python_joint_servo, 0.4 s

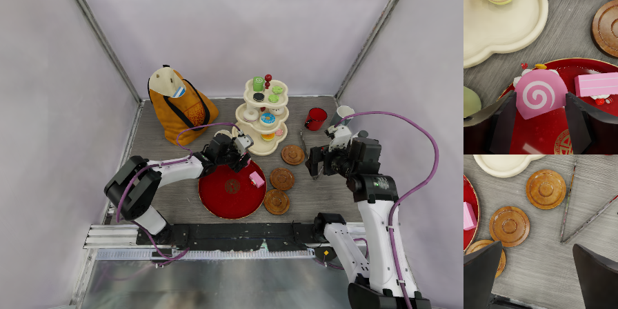R joints -5 40 49 -48 -15 -12, 217 -282 220, 77 21 -61, 26 -97 0, 82. L joints -43 95 49 13 13 9, 298 -16 95, 44 -72 -54, -86 -52 -1, 54. Camera -116 16 854, 50 2 -87, -1 -100 -2
right.servo_j([-0.088, 0.699, 0.860, -0.844, -0.268, -0.204])
right.gripper.move(0.082)
left.servo_j([-0.752, 1.653, 0.853, 0.220, 0.222, 0.164])
left.gripper.move(0.054)

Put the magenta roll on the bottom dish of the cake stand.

right.gripper.move(0.083)
left.servo_j([-0.826, 1.731, 0.766, 0.644, -0.136, -0.046])
left.gripper.move(0.042)
